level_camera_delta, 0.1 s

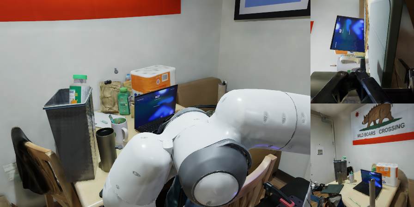R -145 611 614, 27 1 96, 0 100 -2, 52. Camera 621, -2 36 93, 100 4 0

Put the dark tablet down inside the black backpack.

R500501500501500500496
